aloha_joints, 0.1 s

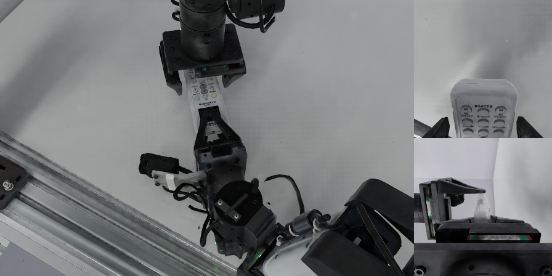R joints 77 133 55 76 37 -91, 213 84 95, 76 64 -2, -1 -3 -100, 22. L joints -46 114 95 -71 1 -87, 261 125 104, -2 1 -100, 63 -77 -2, 65. Camera -101 -81 703, 42 23 -88, 49 -87 1
[-0.808, 1.993, 1.655, -1.233, 0.013, -1.510, 0.69, 1.349, 2.321, 0.966, 1.333, 0.649, -1.581, 0.23]

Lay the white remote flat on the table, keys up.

[-0.808, 1.993, 1.655, -1.233, 0.013, -1.512, 0.38, 1.349, 2.321, 0.966, 1.333, 0.649, -1.581, 0.00]
